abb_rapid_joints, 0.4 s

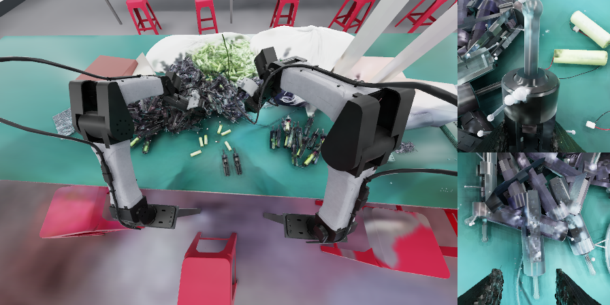R joints 24 128 110 -47 -10 -34, 476 -67 104, 31 32 -90, 84 -53 10, 38. L joints -4 135 103 -49 48 91, 462 148 53, 3 -75 -66, -98 9 -16, 26. Camera 48 -14 563, 39 5 -92, 6 -100 -3
T_ROB_R: MoveAbsJ [23.6,127.5,109.6,-47.2,-9.9,-33.9], vmax, fine, tool0;
T_ROB_R: g_MoveTo 37.7;
T_ROB_L: MoveAbsJ [-4.2,135.2,102.8,-48.7,48.1,90.7], vmax, fine, tool0;
T_ROB_L: g_MoveTo 25.6;

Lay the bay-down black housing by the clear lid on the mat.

T_ROB_R: MoveAbsJ [21.8,135.1,119.2,-55.5,-13.9,-44.1], vmax, fine, tool0;
T_ROB_R: g_MoveTo 37.6;
T_ROB_L: MoveAbsJ [-6.2,128.2,94.6,-41.0,46.2,80.4], vmax, fine, tool0;
T_ROB_L: g_MoveTo 0.0;
